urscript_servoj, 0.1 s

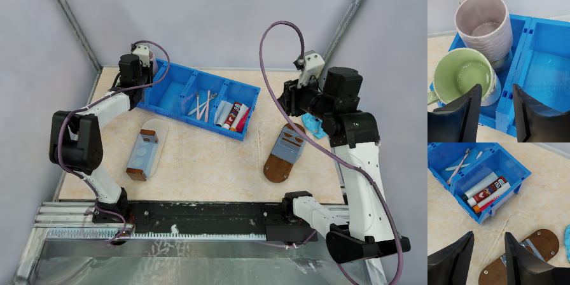R joints 8 54 76 -48 -16 -9, 265 -229 351, 81 39 -43, 44 -90 0, 36. L joints -9 97 66 12 -11 6, 511 258 202, 95 4 -32, -1 -99 -16, 35. Camera -184 -14 874, 49 -1 -87, 1 -100 2
servoj([0.1327, 0.9373, 1.3251, -0.8345, -0.2817, -0.1507]) # right
rq_move(147) # right
servoj([-0.1598, 1.6906, 1.1547, 0.2108, -0.1993, 0.1045]) # left
rq_move(150) # left

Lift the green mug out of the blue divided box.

servoj([0.1340, 0.9381, 1.3249, -0.8226, -0.2788, -0.1552]) # right
rq_move(143) # right
servoj([-0.1566, 1.6754, 1.1459, 0.2646, -0.2218, 0.1056]) # left
